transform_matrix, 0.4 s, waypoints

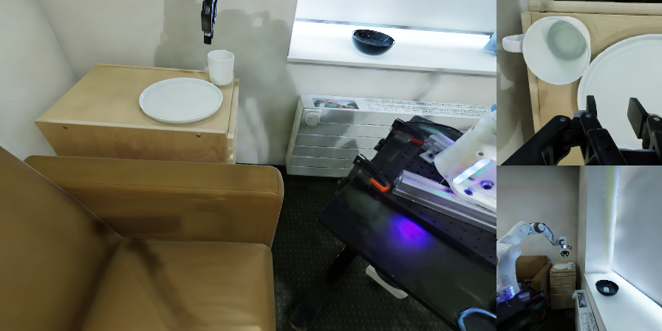R 736 156 217, 13 2 -99, -69 72 -8, 38. Camera 103 627 484, 46 -51 -72, -70 -72 6
matrix: -0.711 -0.690 0.133 0.736 -0.694 0.719 0.018 0.156 -0.108 -0.079 -0.991 0.217; gripper: 0.038

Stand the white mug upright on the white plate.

matrix: -0.721 -0.683 0.117 0.737 -0.689 0.724 -0.023 0.131 -0.069 -0.097 -0.993 0.206; gripper: 0.037
